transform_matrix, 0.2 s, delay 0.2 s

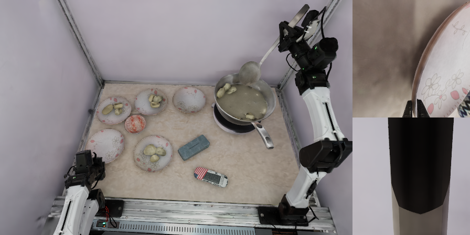R 576 -320 532, 87 41 28, 44 -89 -6, 9. L 189 432 39, 57 7 -82, 82 10 57, 3. Camera -127 42 965, 54 4 -84, 5 -100 -1
right matrix: -0.224 0.444 0.868 0.576 -0.179 -0.894 0.411 -0.320 0.958 -0.064 0.280 0.532; gripper: 0.009
left matrix: -0.116 0.815 0.568 0.189 0.993 0.096 0.066 0.432 -0.001 0.571 -0.821 0.039; gripper: 0.003

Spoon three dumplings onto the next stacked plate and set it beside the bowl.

right matrix: -0.223 0.444 0.868 0.577 -0.179 -0.894 0.411 -0.320 0.958 -0.064 0.278 0.532; gripper: 0.000
left matrix: -0.115 0.805 0.582 0.192 0.993 0.095 0.065 0.431 -0.003 0.586 -0.810 0.035; gripper: 0.000
